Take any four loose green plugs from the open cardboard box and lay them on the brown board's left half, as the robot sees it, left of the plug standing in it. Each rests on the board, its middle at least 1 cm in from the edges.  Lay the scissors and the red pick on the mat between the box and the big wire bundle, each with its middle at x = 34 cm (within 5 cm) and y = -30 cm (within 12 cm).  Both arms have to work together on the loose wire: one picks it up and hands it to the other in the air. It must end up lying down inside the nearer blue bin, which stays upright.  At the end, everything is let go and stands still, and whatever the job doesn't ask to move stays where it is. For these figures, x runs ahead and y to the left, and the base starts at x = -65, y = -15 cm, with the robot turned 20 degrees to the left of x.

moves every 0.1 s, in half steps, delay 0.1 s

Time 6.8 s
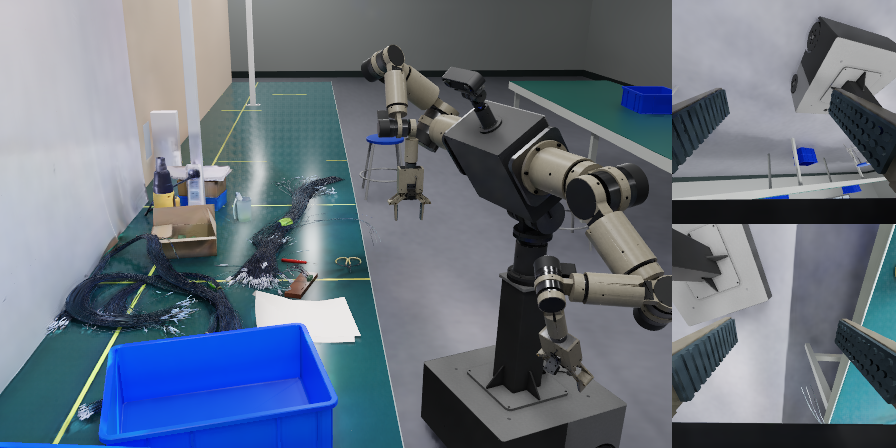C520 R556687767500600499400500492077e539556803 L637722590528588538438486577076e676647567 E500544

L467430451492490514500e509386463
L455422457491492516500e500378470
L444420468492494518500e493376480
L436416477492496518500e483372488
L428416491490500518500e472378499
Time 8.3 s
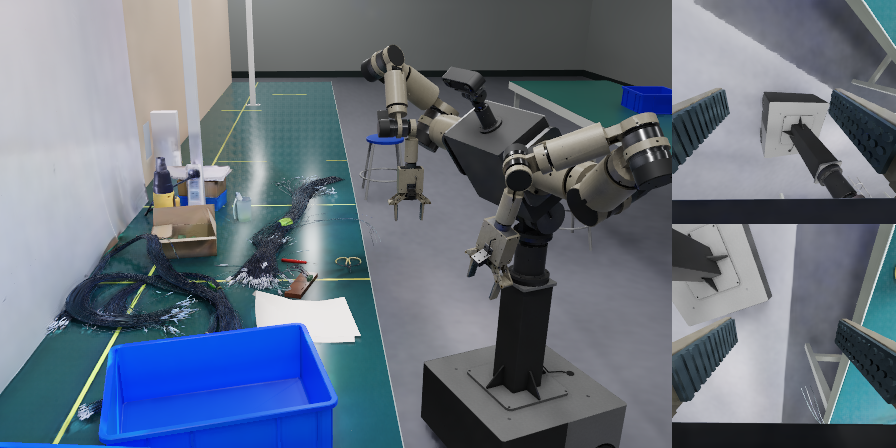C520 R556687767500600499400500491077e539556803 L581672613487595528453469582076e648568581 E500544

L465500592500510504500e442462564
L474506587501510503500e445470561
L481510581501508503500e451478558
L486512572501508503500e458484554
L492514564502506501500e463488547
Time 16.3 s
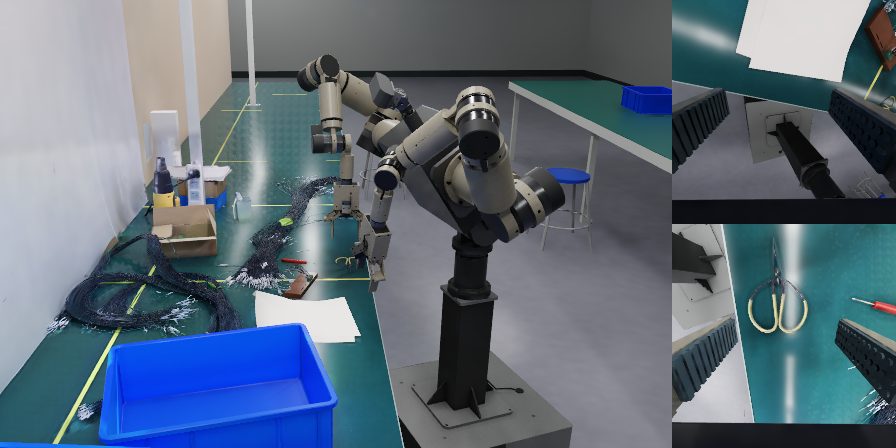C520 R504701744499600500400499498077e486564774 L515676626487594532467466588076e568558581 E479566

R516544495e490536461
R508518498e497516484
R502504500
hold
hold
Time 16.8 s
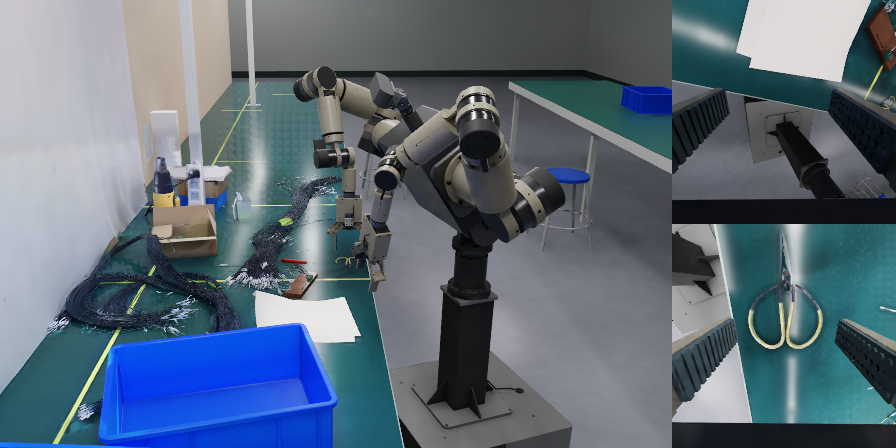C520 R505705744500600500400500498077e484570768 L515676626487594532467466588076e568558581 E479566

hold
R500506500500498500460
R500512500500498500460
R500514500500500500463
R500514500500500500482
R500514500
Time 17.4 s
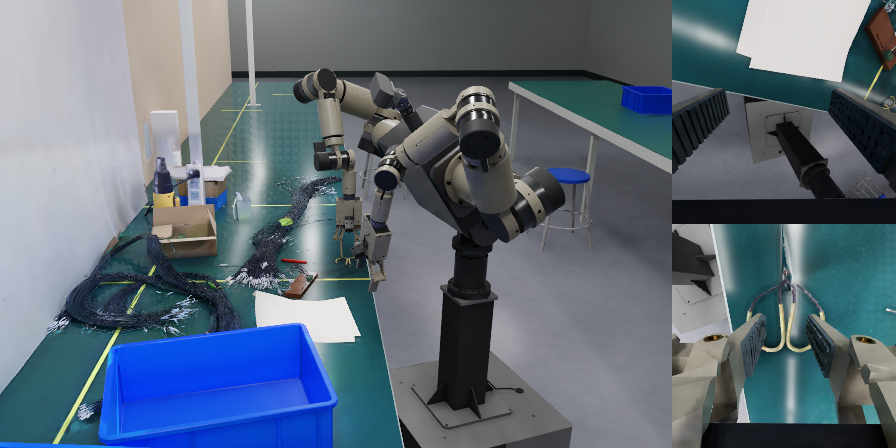C520 R506707744500600500400500497031e484571766 L515676626487594532467466588076e568558581 E479566

R500514500
R500520500
R500526500
R500522500
R500510502502500500469
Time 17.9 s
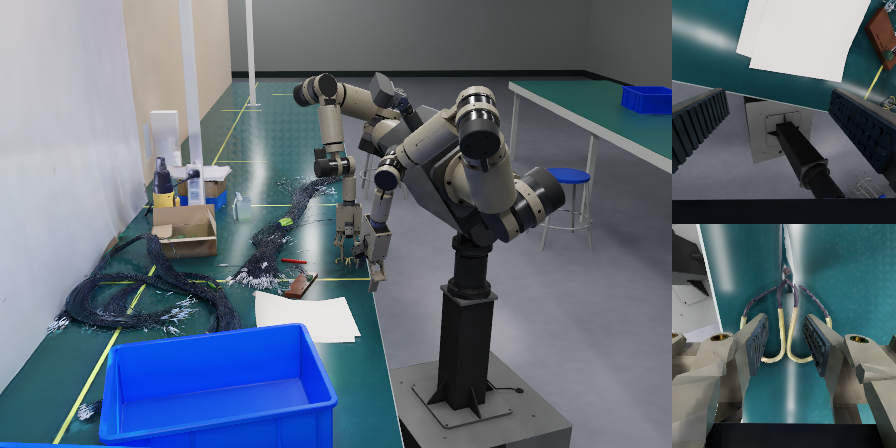C520 R506713744500600500400500497025e485574762 L515676626487594532467466588076e568558581 E479566

R500502500500500500469
R500500498500500500481
R500500500500500500485
R500500500500500500485
R500500502500500500485
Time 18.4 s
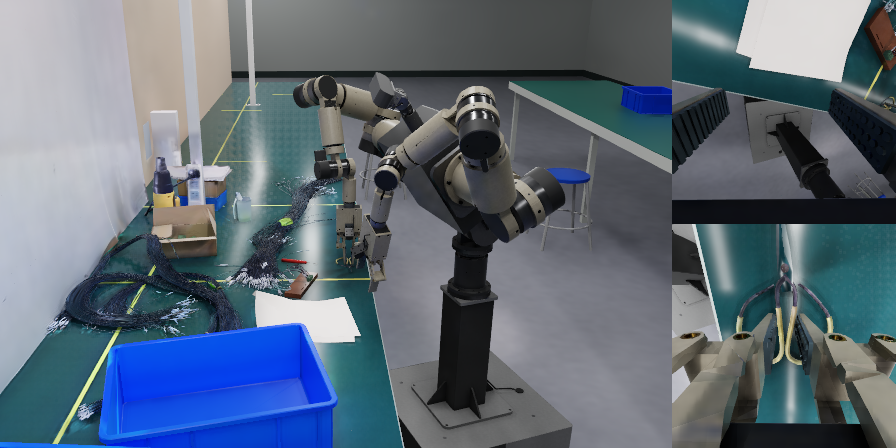C520 R506713744500600500400500498017e485574762 L515676626487594532467466588076e568558581 E479566

R500488498
R500476500
R500472500
R500472498
R500472498
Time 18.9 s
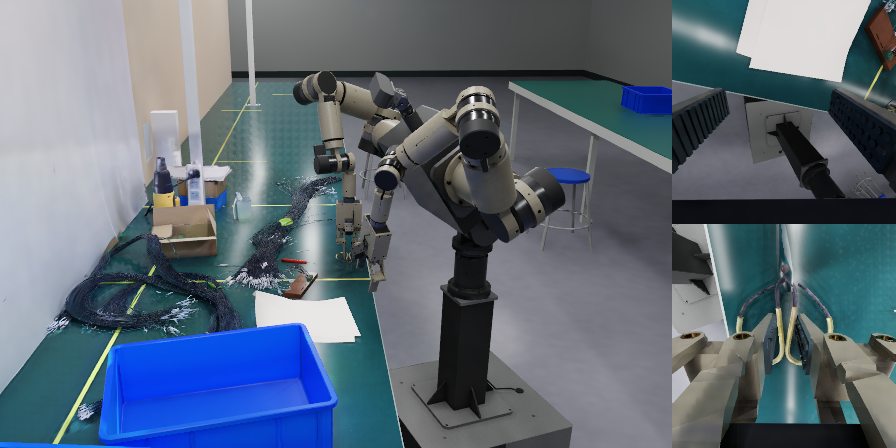C520 R506707744500600500400500497017e484571766 L515676626487594532467466588076e568558581 E479566

R500472500
R500474498
R500478498
R500488500
hold
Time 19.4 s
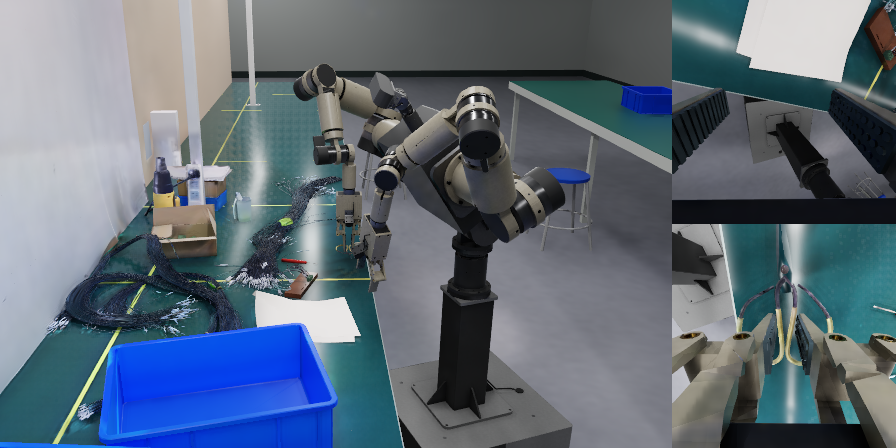C520 R505702744500600500400500498017e483568771 L515676626487594532467466588076e568558581 E479566

hold
hold
R496500496e496502502
R485498487498498500490e492504506
R471498476496496502490e485506511
R454496469496496504490e479510517
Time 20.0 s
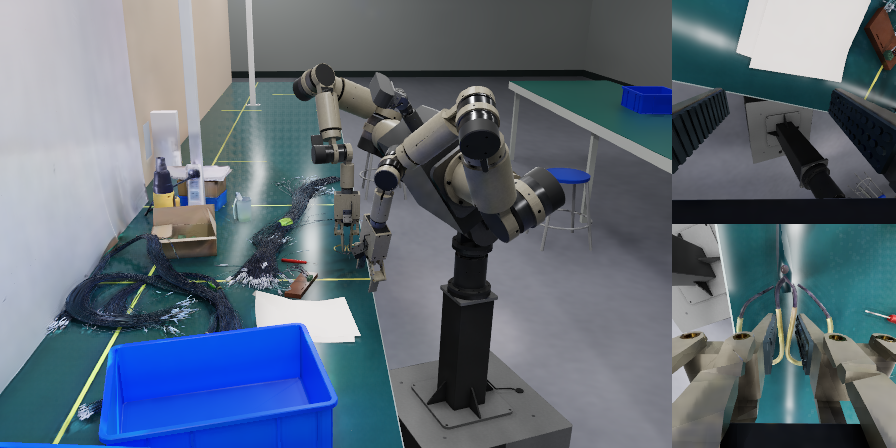C520 R502701741499600498400499496017e481569773 L515676626487594532467466588076e568558581 E479566

R440494462494496504490e473514522
R426494460492496504490e466516528
R412492461494494504490e464520532
R398490468496496506490e462524536
R387490477496498506490e460528542
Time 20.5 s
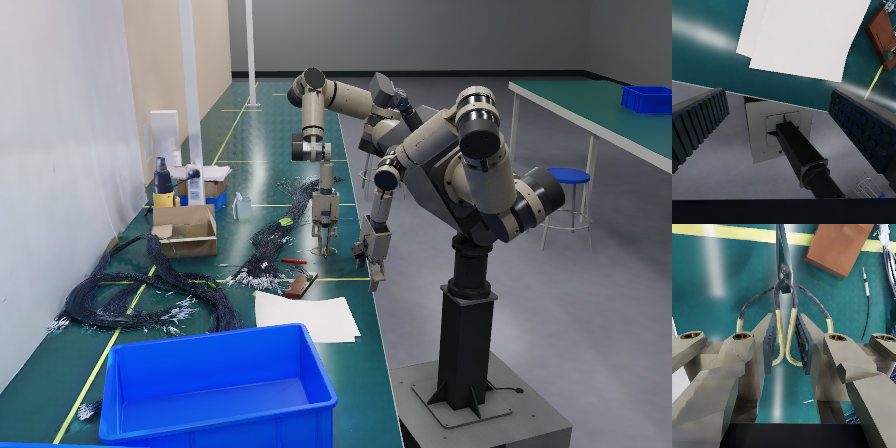C520 R480699731495600493401494491017e473573780 L515676626487594532467466588076e568558581 E479566

R380492489496498504490e459530546
R373494507498498504490e463532548
R372496525e465534550
R371498543502502500490e467536552
R376502559504504500490e471538552
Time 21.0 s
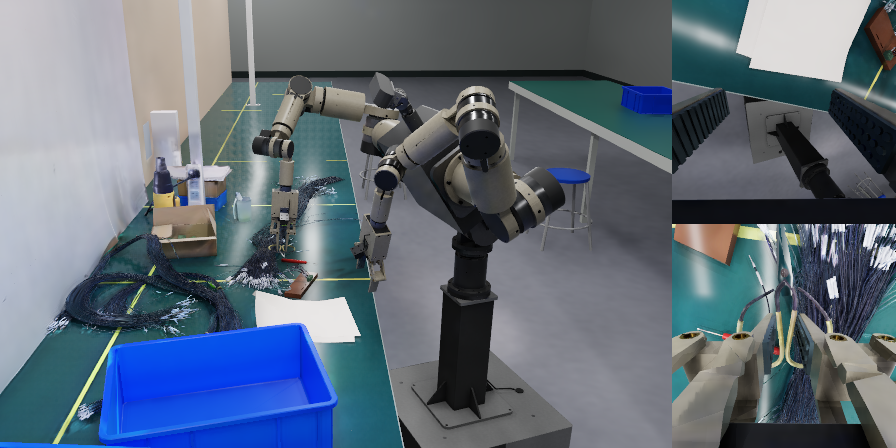C520 R445697735492599492401491489017e463582793 L515676626487594532467466588076e568558581 E479566

R381506575504504498490e473536553
R393508588504504496490e479534553
R404510599504504496490e483534553
R418512605504504496490e487532551
R432512604504504496490e489528545
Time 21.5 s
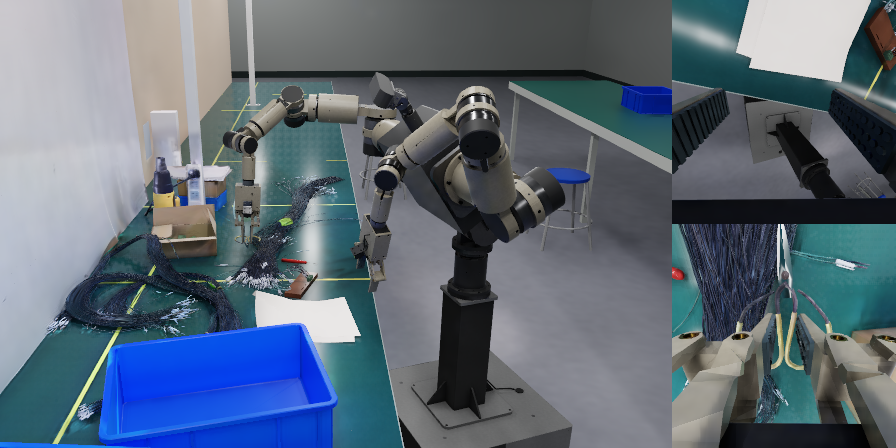C520 R415700763495600497401495491018e458592808 L515676626487594532467466588076e568558581 E479566

R444510601504504494490e494526542
R457508594502504494490e496522536
R467508580500504496490e498518532
R478508569502502496490e499514526
R487504549e499510518
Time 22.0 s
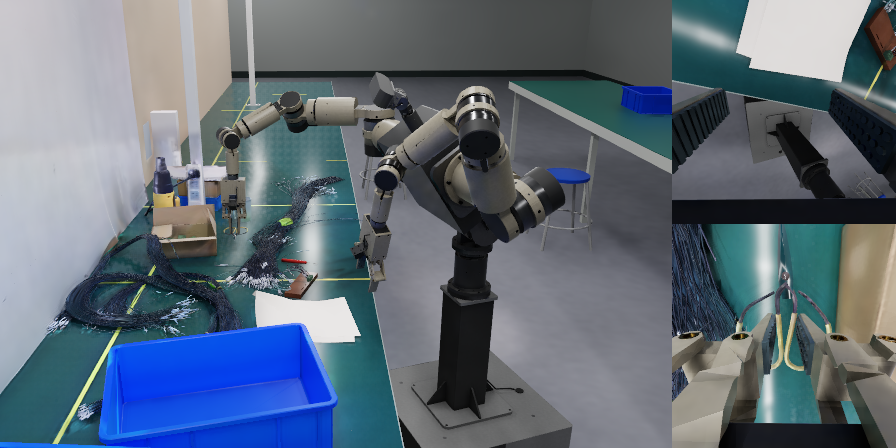C520 R406702785499600500400499493018e456597817 L515676626488594532467466588076e568558581 E479566

R492502530e499506510
R495502510e500504502
hold
hold
hold
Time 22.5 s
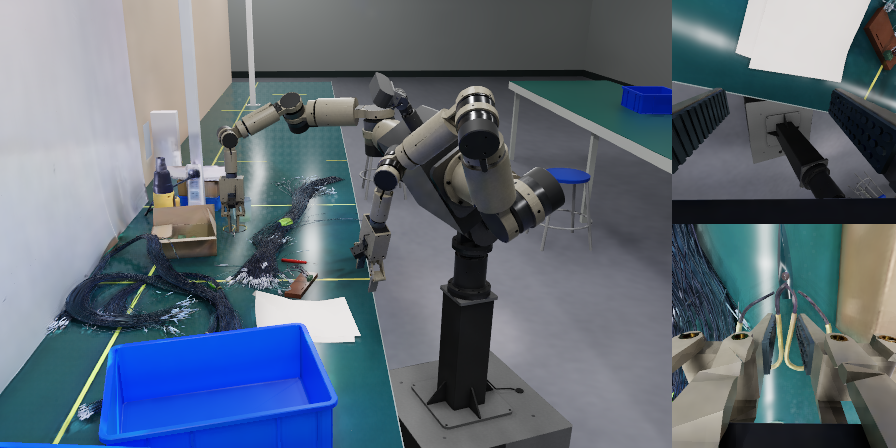C520 R405702788500600500400500494018e456598818 L515676626488594532467466588076e568558581 E479566

hold
R500512500
R500524500
R502528500
R502528500
R500528500
R500526500
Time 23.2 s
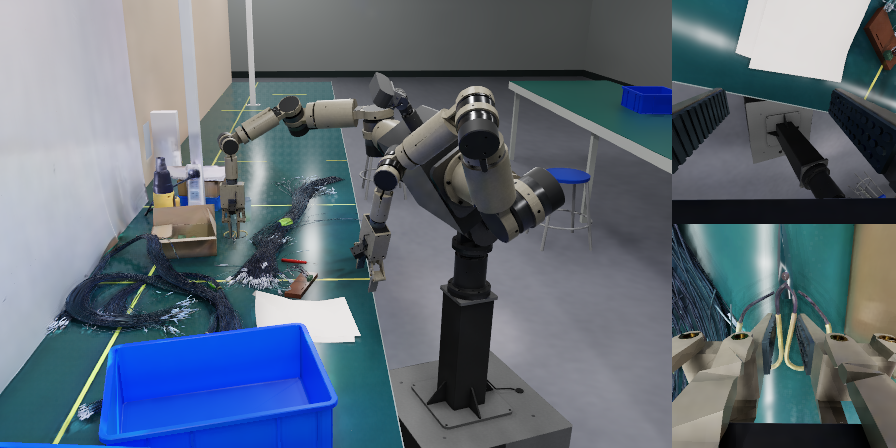C520 R405710788499600500400499494018e455602818 L515676626488594532467466588076e568558581 E479566

R500520500
R500514500
R500514500
R500508500500502500514
R500502500500502500514
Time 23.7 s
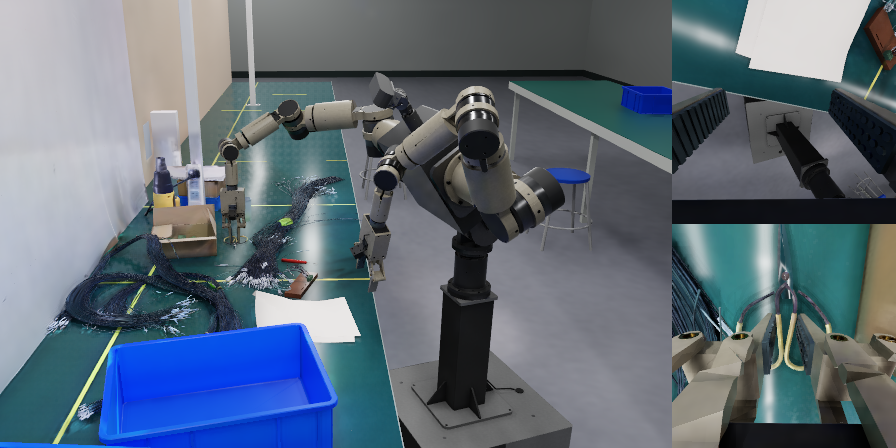C520 R405713788500600500400500494018e455604817 L515676626488594532467466588076e568558581 E479566

R500500500500500500512
hold
hold
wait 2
R500488498
R500476498
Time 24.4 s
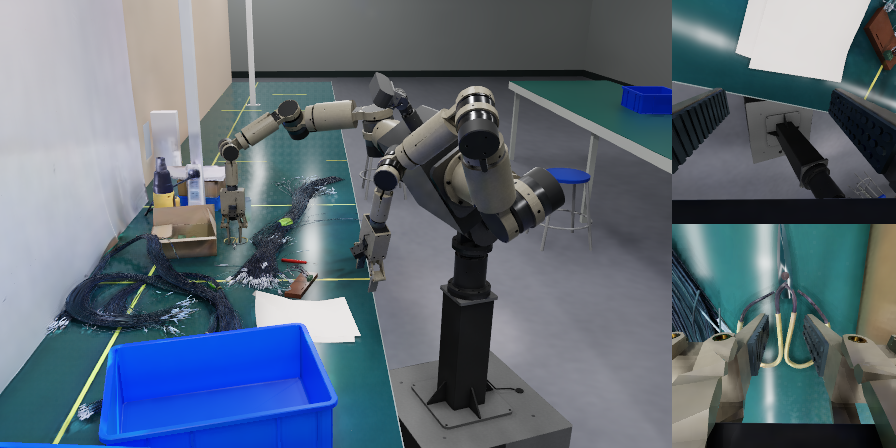C520 R405712788500600500400500494030e455603818 L515676626488594532467466588076e568558581 E479566

R500480500
R500480500
R500474500
R498472500
R498472500
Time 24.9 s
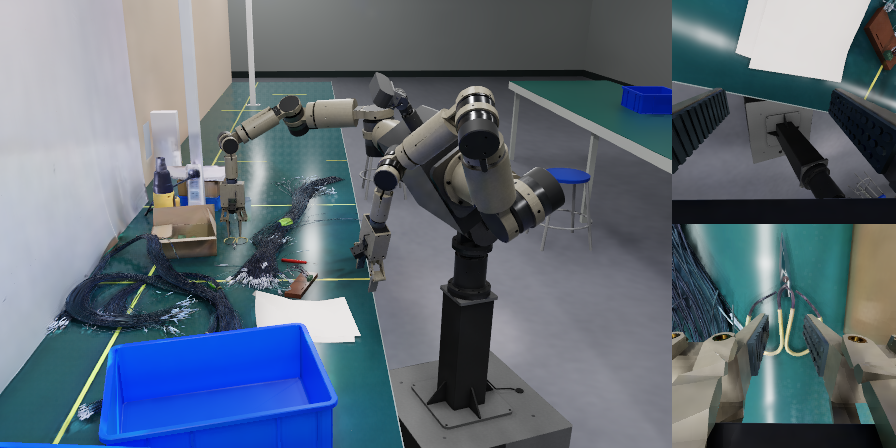C520 R405704788500600500400500494030e456600818 L515676626488594532467466588076e568558581 E479566

R498476500
R500490500
hold
hold
hold
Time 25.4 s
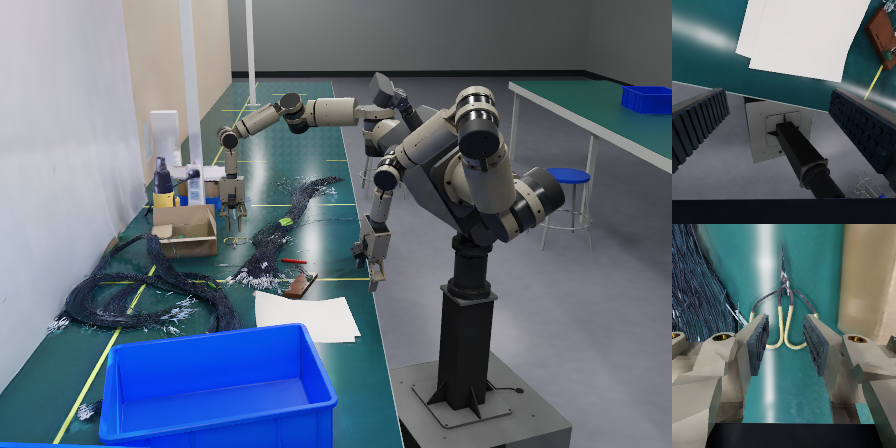C520 R405702788500600500400500494030e457597817 L515676626488594532467466588076e568558581 E479566

R503498486500494500500e498498492
R517496447498474502500e501490478
R540494400496452504500e504476462
R565490369496434504500e507466446
R593490363498422504500e513458439
R619494370498416504500e519450433
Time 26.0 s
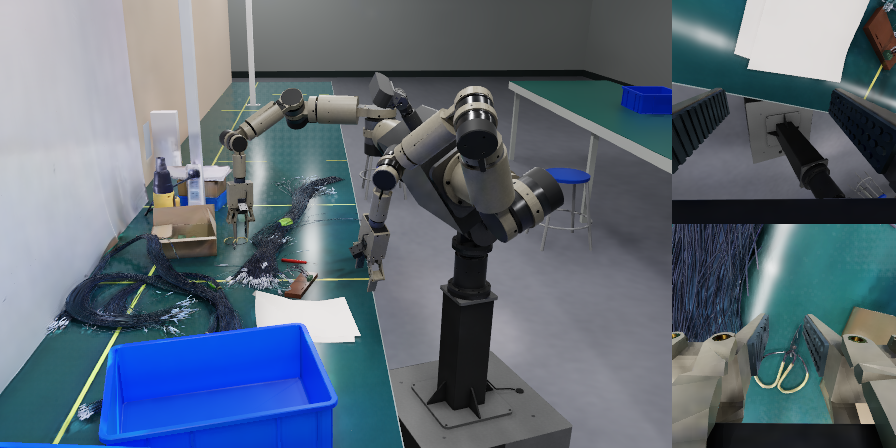C520 R423701758498600495420495441030e460589806 L515676626488594532467466588076e567558581 E479566

R636498395500414502500e528446431
R640504427504420502500e532450432
R632508459506430500500e535454438
R615508486508442498500e535462448
R582508502508458498500e528472463
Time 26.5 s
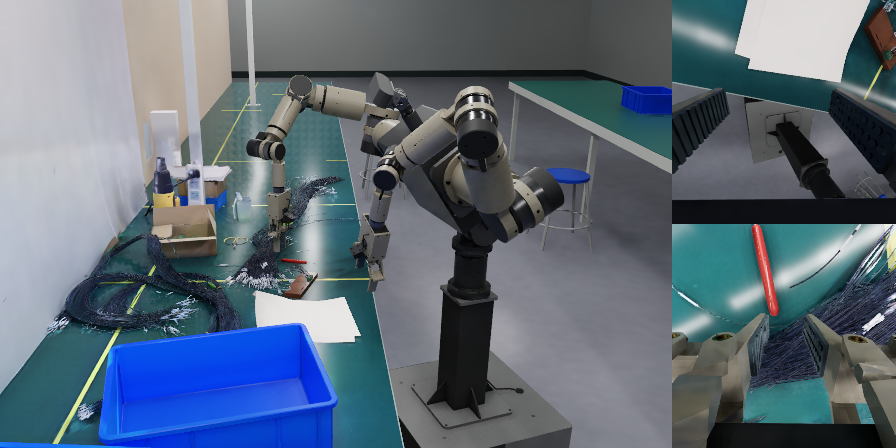C520 R457702744500600499473499404030e466579792 L515676626488594532467466588076e567558581 E479566

R548504507504476500500e517484479
R518502505502492500500e506492494
hold
hold
hold
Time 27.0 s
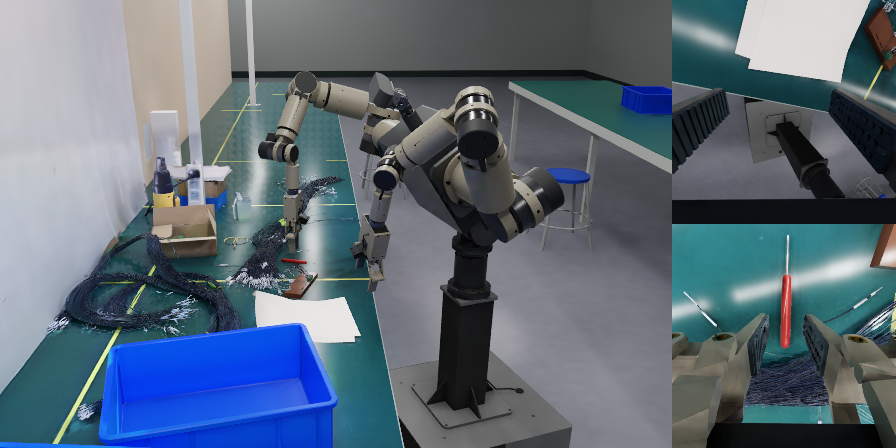C520 R461702744500600500480500402030e468577787 L515676626488594532467466588076e567558581 E479566

hold
R502512500
R504522498
R506526498
R506528500500502500500
R506522500
R504520500
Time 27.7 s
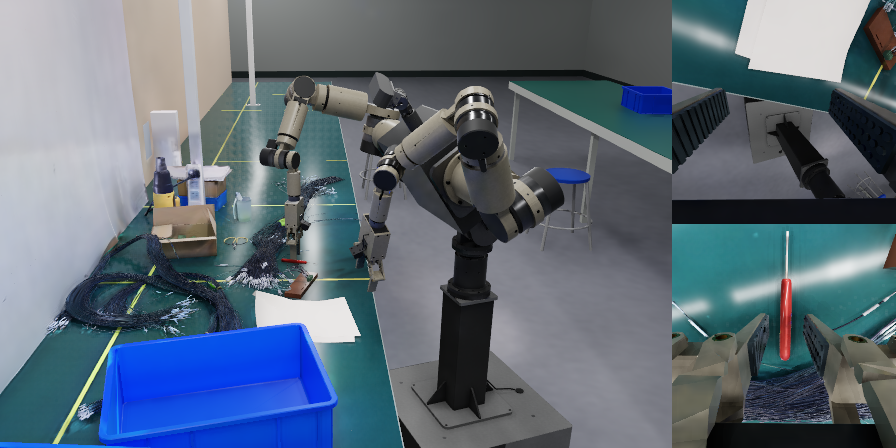C520 R462709744500600500479500402030e467580785 L515676626488594532467466588076e567558581 E479566

R500524500
R500522500
R500512500500500500470
R500502502500500500470
R500500502500500500482
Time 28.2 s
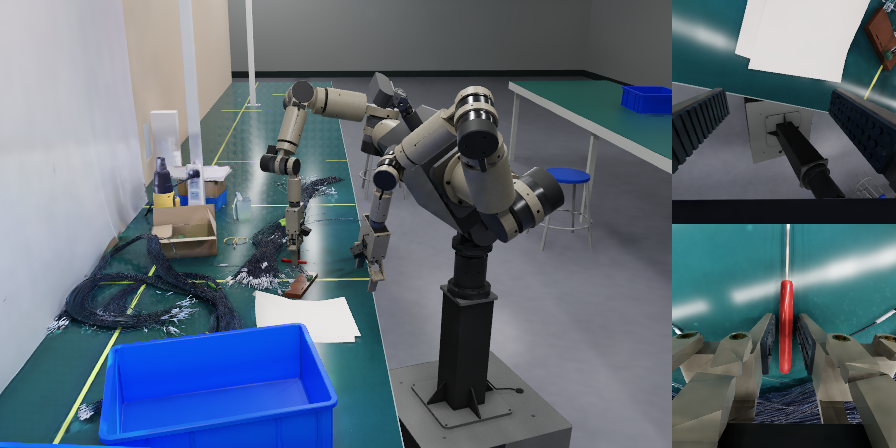C520 R462713744500600500480500402011e467582784 L515676626488594532467466588076e567558581 E479566

R500500500500500500491
R500500500500500500491
R500500500500500500491
R500488500
R500476500
R500472498
R500472498
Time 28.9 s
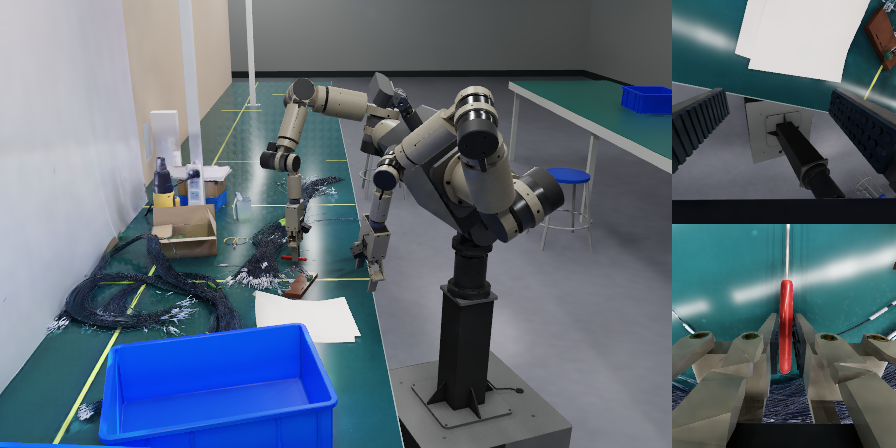C520 R462709744500600500480500402010e468580785 L515676626488594532467466588076e567558581 E479566

R500472500
R500472500
R500472500
R500480500
R498494498
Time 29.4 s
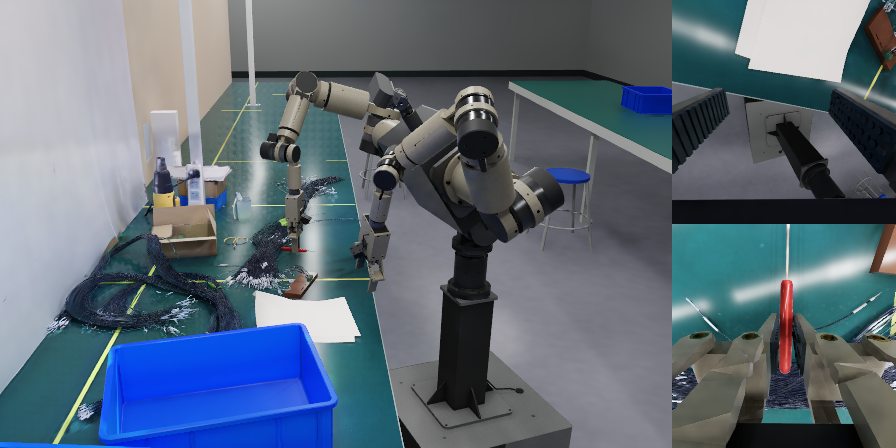C520 R462702744500600500480500402010e469576787 L515676626488594532467466588076e567558581 E479566

hold
hold
hold
R492500500500506500491e498502502
R468498496498522502491e492510508
R438498495498540502491e483520513
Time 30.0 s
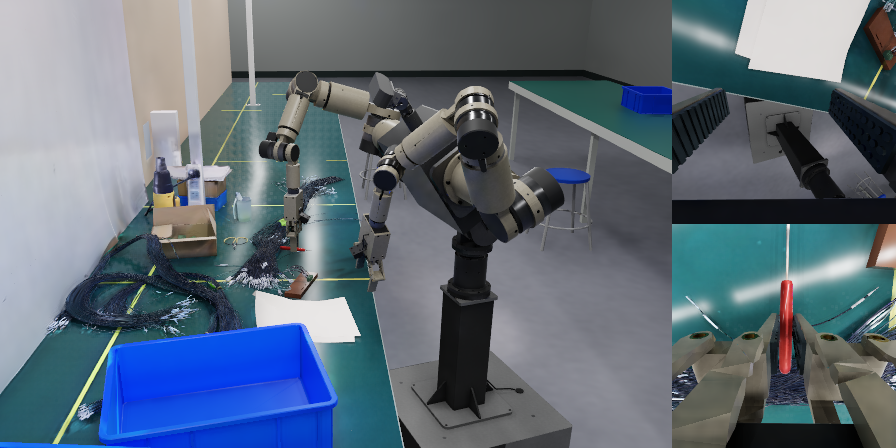C520 R459702743499600500472499404010e468577789 L515676626488594532467466588076e567558581 E479566

R414498499498556502491e475530517
R395498509498570502491e473538523
R389498522498578500491e471542526
R390500536498582500491e472544529
R395502551498582498491e474544529
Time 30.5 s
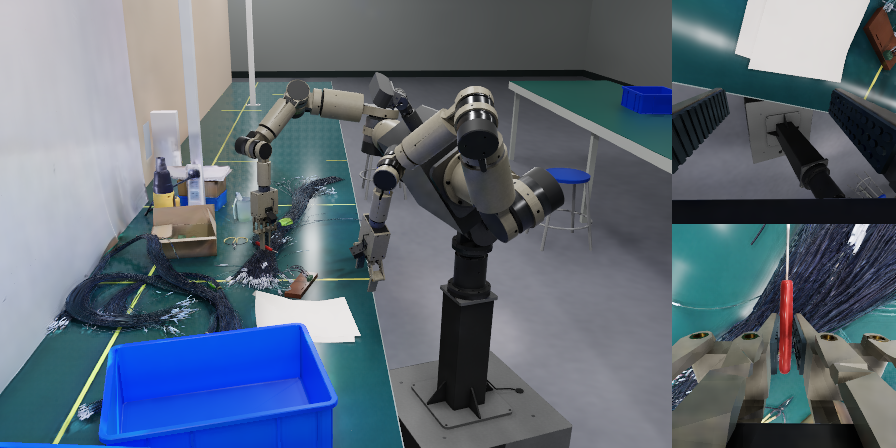C520 R431701748498600499418498444010e462586794 L515676626488594532467466588076e567558581 E479566

R413504557500576496491e479540525
R427504558500566498491e483536523
R447504549500550498491e489526519
R470504532500530498491e493516510
R489502509500510500491e498506504
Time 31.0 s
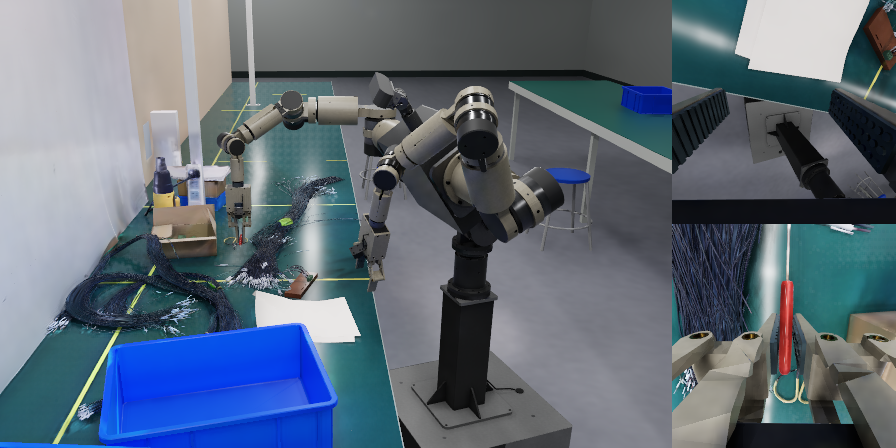C520 R414702761500600500400500494010e458594800 L515676626488594532467466588076e567558581 E479566

hold
hold
hold
hold
R500512500
R500524500
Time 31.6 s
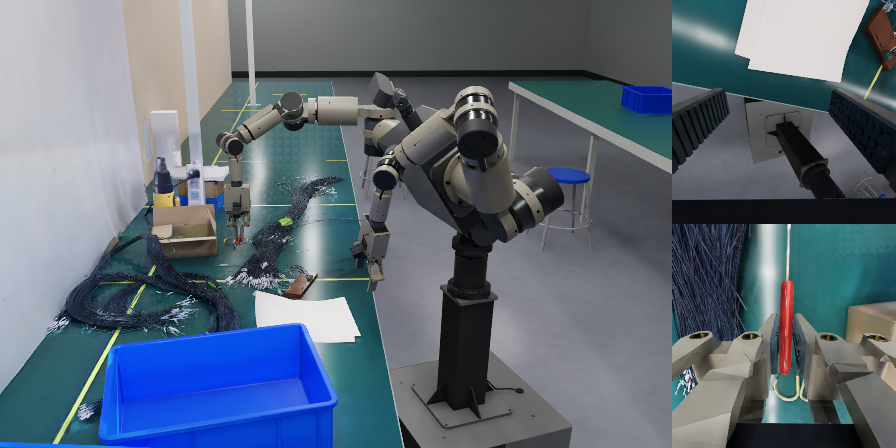C520 R414703761500600500400500495010e457595800 L515676626488594532467466588076e567558581 E479566

R502528502
R502528502
R500528500
R500528500
R500520500
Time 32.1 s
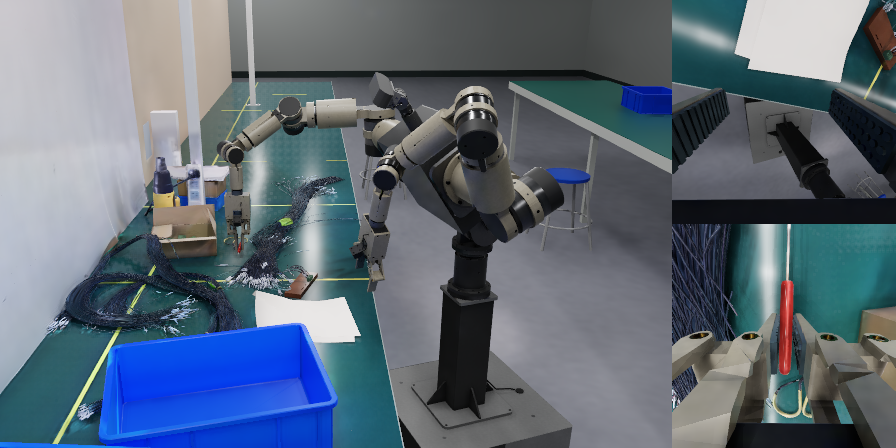C520 R414710762500600500400500495010e456599800 L515676626488594532467466588076e567558581 E479566

R500514500
R500514500
R500508500500500500521
R500502500500500500521
R500500500500500500517
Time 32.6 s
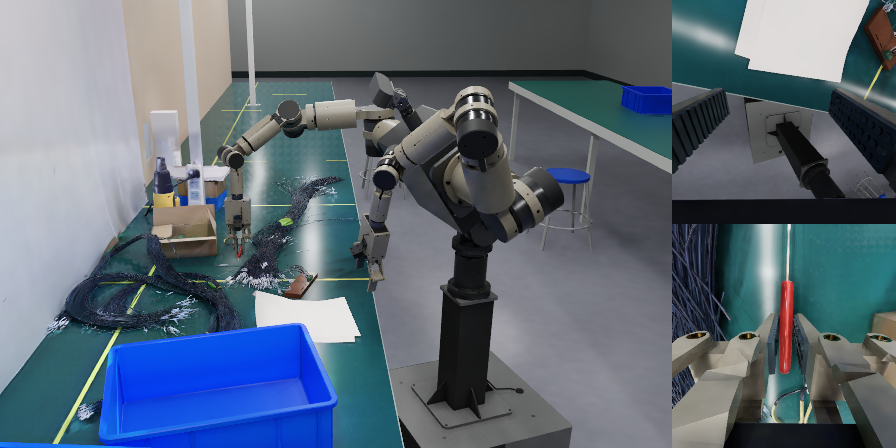C520 R414713762500600500400500495029e456601799 L515676626488594532467466588076e567558581 E479566

hold
hold
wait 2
R500488500
R500476500
R500480498
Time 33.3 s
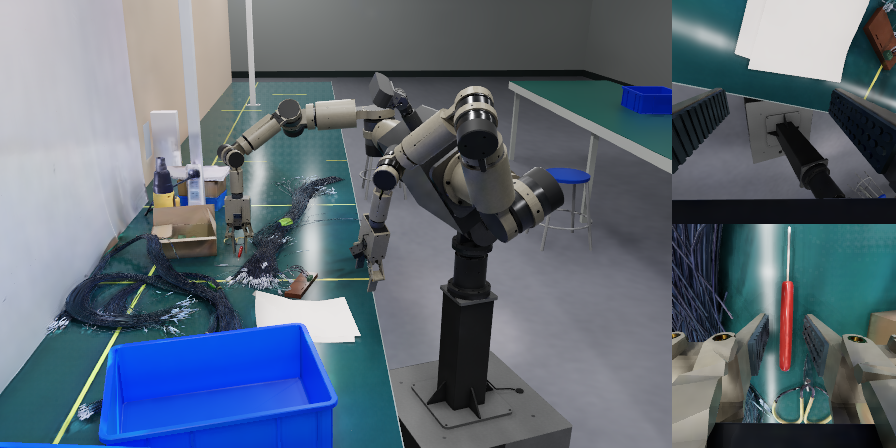C520 R414710762500600500400500495030e456599799 L515676626488594532467466588076e567558581 E479566

R500480498
R500474500
R500472500
R500472500
R498476500
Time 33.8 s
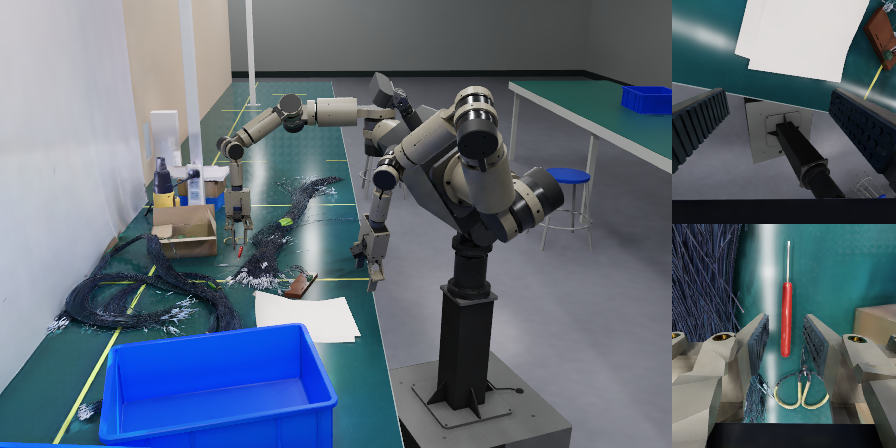C520 R414703762500600500400500495030e457596800 L515676626488594532467466588076e567558581 E479566

R498490500
hold
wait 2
R500500498e500500498
R502498494500504500500e500498496
R507498490500508500500e500498496
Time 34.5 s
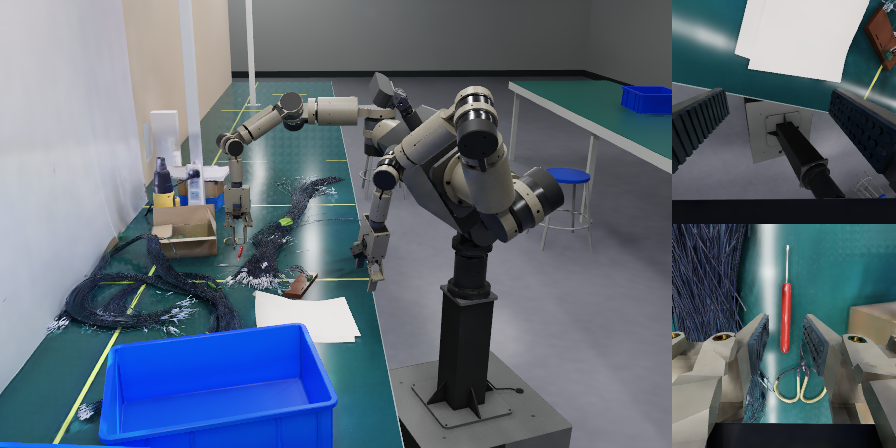C520 R414702761500600500400500496030e457594800 L515676626488594532467466588076e567558581 E479566

R509500484498510500500e502496492
R509498480498512500500e503496490
R513498479500516498500e503496488
R518498471498520498500e505494484
R518498469498522500500e505492484
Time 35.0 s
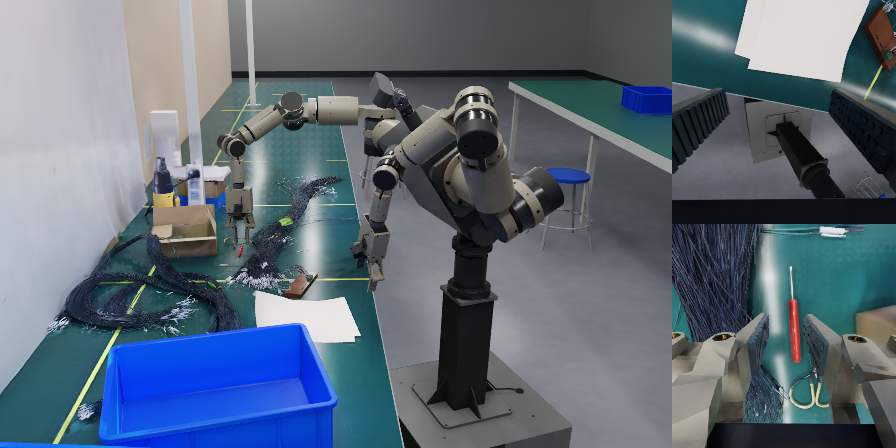C520 R418702755501600498401501513030e458593797 L515676626488594532467466588076e567558581 E479566

R520496467498524500500e505490484
R524496465496528498500e507490482
R526498465498530498500e507490480
R526498465498532498500e507492476
R530496461498534496500e509490476
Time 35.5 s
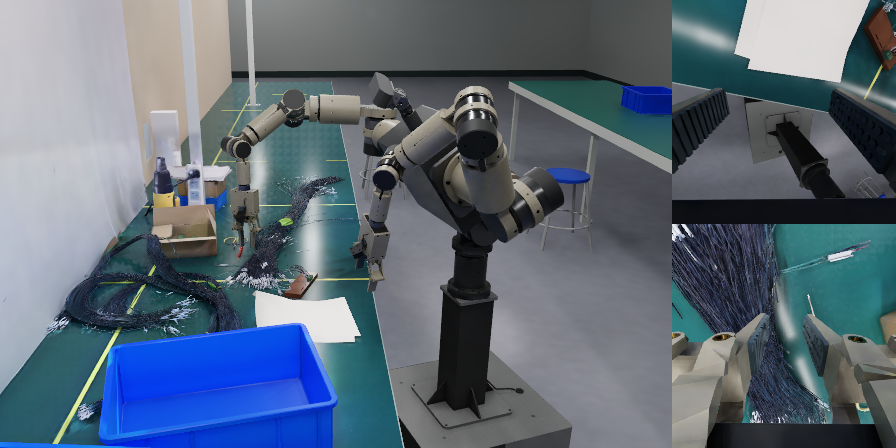C520 R424701746501600495407503538030e460591792 L515676626488594532467466588076e567558581 E479566

R532496464500536496500e509490474
R532498464500538496500e511488477
R534498464498538496500e513488475
R534500466500540498500e513486477
R534500470502544496500e513488475
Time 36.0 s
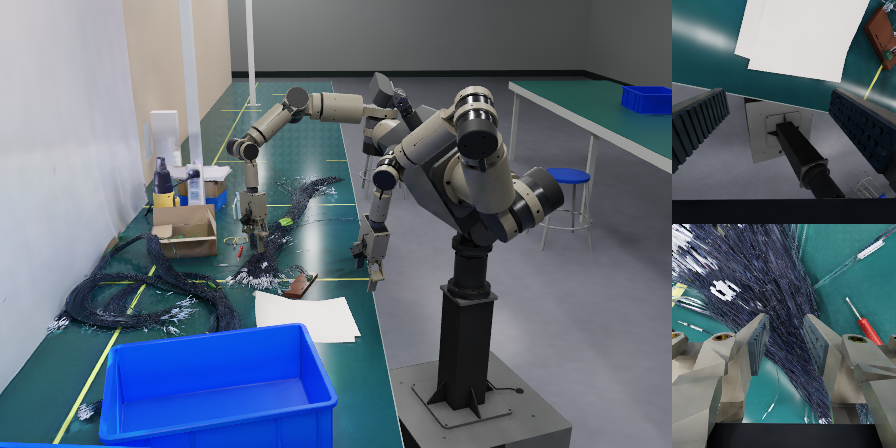C520 R434700735503600494432507573030e464587785 L515676626488594532467466588076e567558581 E479566

R536500470500544496500e515488475
R535500472502544496500e517486475
R537500474502544496500e517488473
R535500476502546496500e517486475
R533500480502548496500e519488475
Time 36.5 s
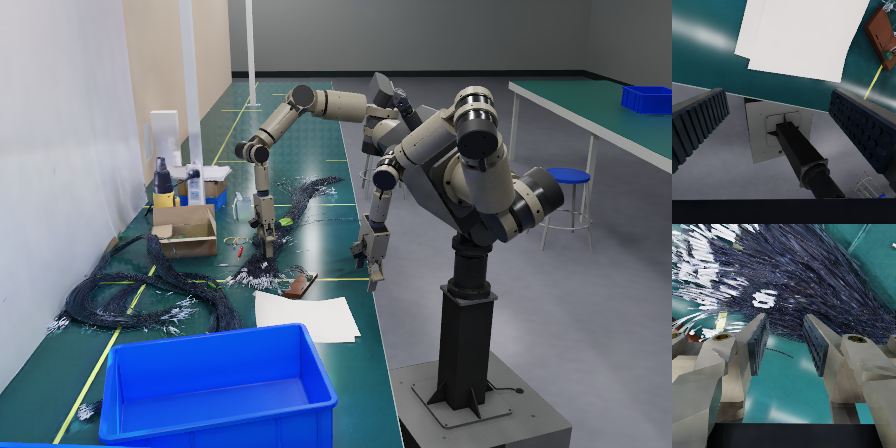C520 R444700728505600494470508595030e468584778 L515676626488594532467466588076e567558581 E479566

R533502482504548498500e519488475
R531502484504546498500e519490475
R529504485504546496500e519490475
R527504489504546498500e519490477
R526504491504546500500e521488479
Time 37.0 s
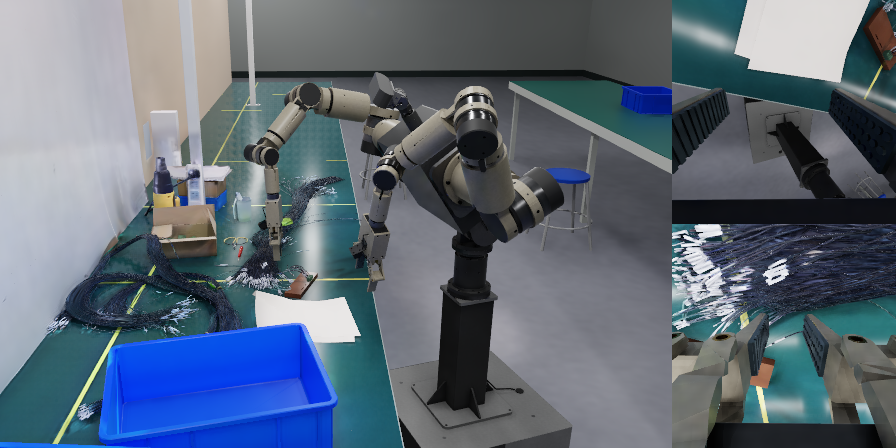C520 R451701724504600495512505599030e473581772 L515676626488594532467466588076e567558581 E479566

R524502493504544498500e521490479
R522504495504544498500e519492479
R518504497504544500500e519492481
R516504497504542500500e519492483
R514504499504538502500e519494483
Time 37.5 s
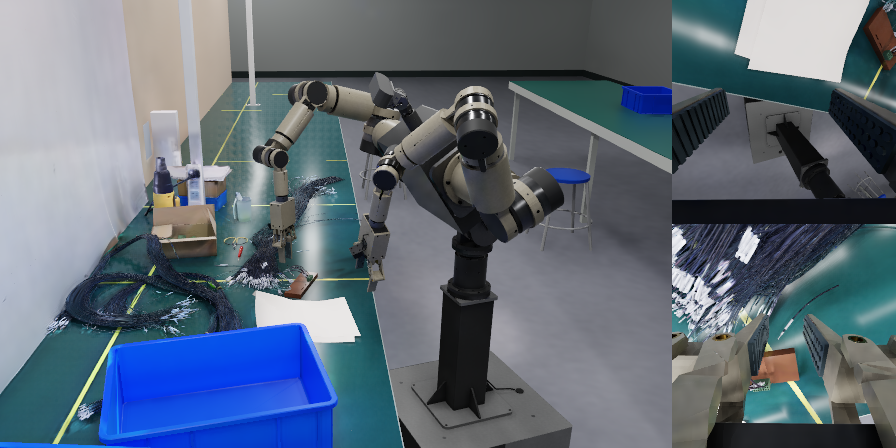C520 R457702723503600497552501585030e478579767 L515676626488594532467466588076e567558581 E479566

R514504501504536502500e517494485
R512502501504536500500e517494485
R508502500502532502500e517496487
R508504500502528502500e515494489
R508502502502526500500e512498491
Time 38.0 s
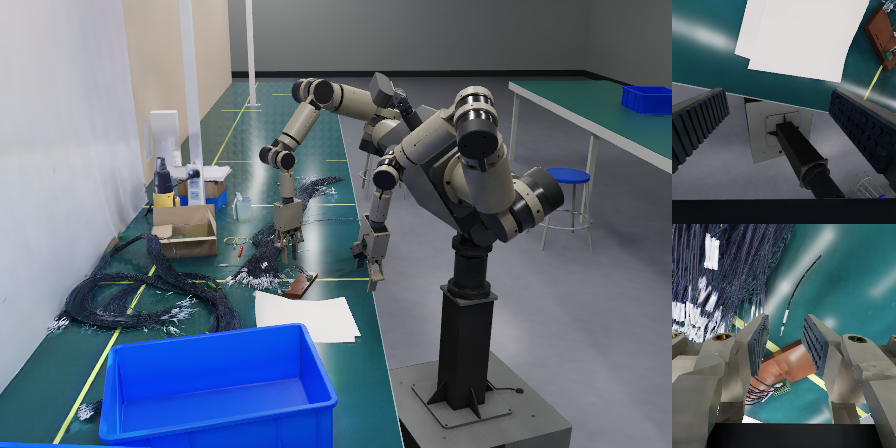C520 R460703723501600499577500564030e482578763 L515676626488594532467466588076e567558581 E479566

R506502502502522502500e510496493
R502502502502518502500e508498492
R502500500502514500500e506498494
R502500502500510502500e506498496
R500502500500506502500e504498498
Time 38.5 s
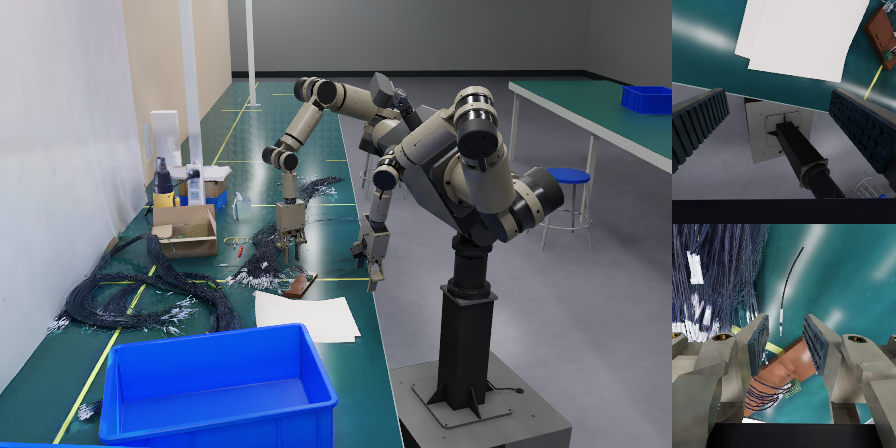C520 R461703723500600500586500551030e484577762 L515676626488594532467466588076e567558581 E479566

R500500500e500502498
hold
hold
hold
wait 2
R498512498500498500479
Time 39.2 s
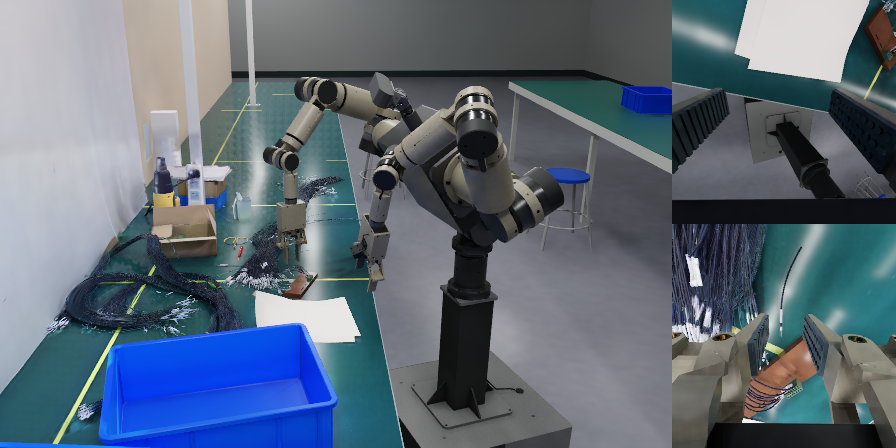C520 R461704723500600500586500550026e484578761 L515676626488594532467466588076e567558581 E479566

R496522498500498500479
R496524498500498500486
R496522496
R498518498
R500516500
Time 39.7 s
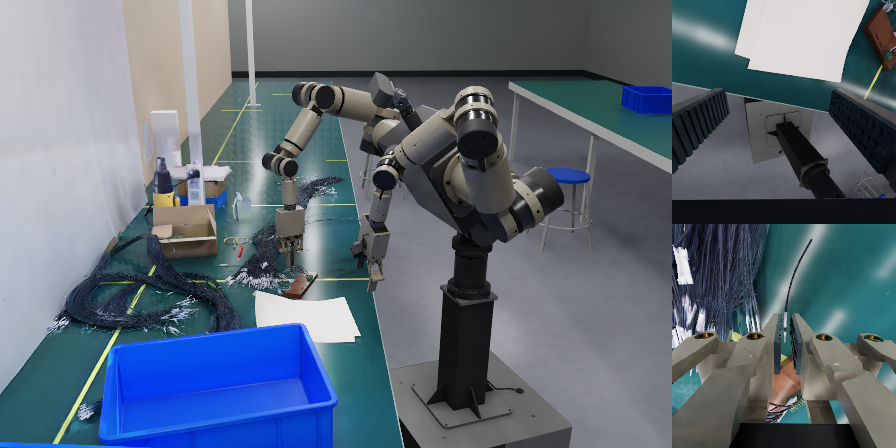C520 R460709722499600500586501551007e483581760 L515676626488594532467466588076e567558581 E479566

R500514500
R500514500
R500510500
R500508500
R500508500
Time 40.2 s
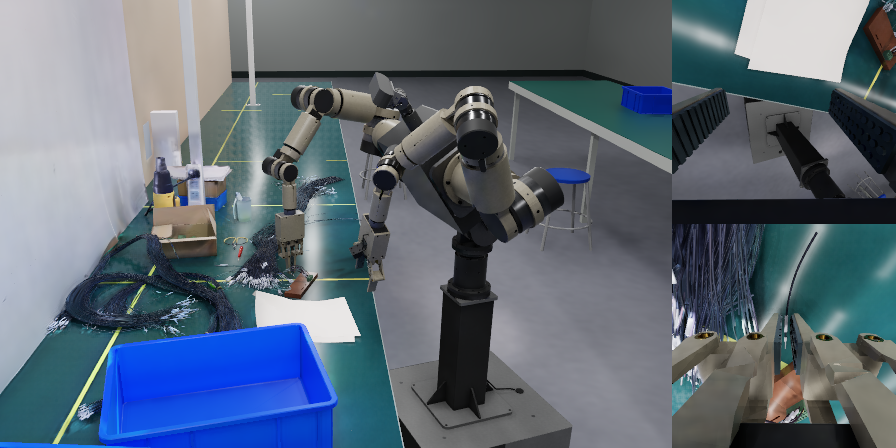C520 R460712722499600500586500551007e481584760 L515676626488594532467466588076e567558581 E479566

R500506500
R500504500e490506505
Re490504507
hold
hold
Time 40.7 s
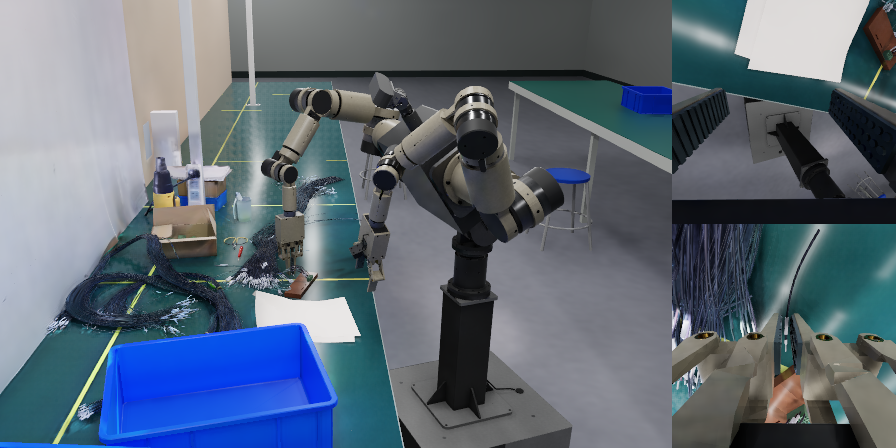C520 R460713722499600500586500551007e480584760 L515676626488594532467466588076e567558581 E479566

hold
R500502500500498500494
R500502500500498500494
hold
R500500500
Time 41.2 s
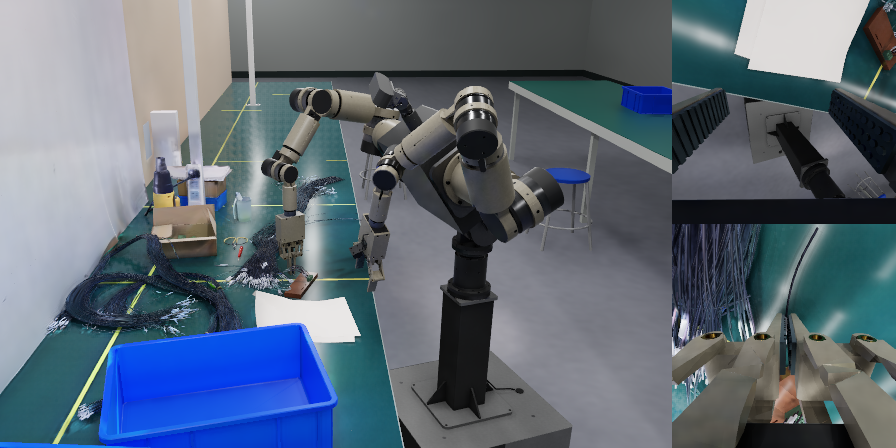C520 R460713722500600500585500552002e481584760 L515676626488594532467466588076e567558581 E479566

hold
R500486500
R500476500
R500472500
R500480500
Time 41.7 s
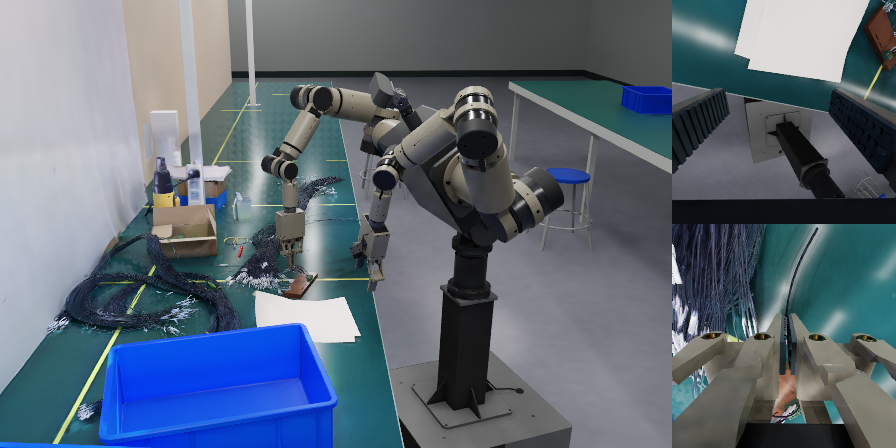C520 R460708723499600500585500552002e481582761 L515676626488594532467466588076e567558581 E479566

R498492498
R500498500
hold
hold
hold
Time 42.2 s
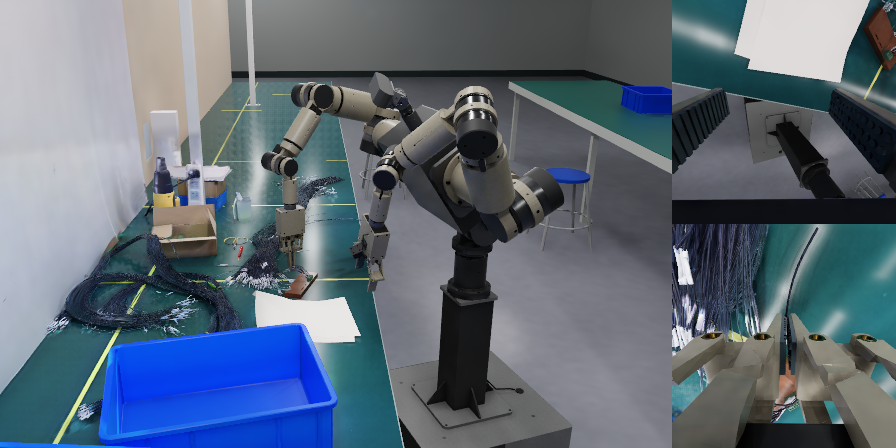C520 R460708723499600500585500552002e482579763 L515676626488594532467466588076e567558581 E479566

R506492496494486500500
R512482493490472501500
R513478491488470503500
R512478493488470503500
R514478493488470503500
